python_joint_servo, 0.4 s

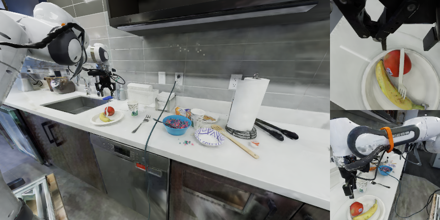R joints 25 37 26 -71 -15 97 6, 508 474 160, -9 -8 -99, 69 -72 0, 66. Camera 165 -393 402, 70 59 -40, 65 -76 1
arm.servo_j([0.444, 0.637, 0.456, -1.237, -0.267, 1.700, 0.107])
arm.gripper.move(0.066)

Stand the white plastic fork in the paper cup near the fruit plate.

arm.servo_j([0.423, 0.630, 0.453, -1.331, -0.266, 1.780, 0.113])
arm.gripper.move(0.033)
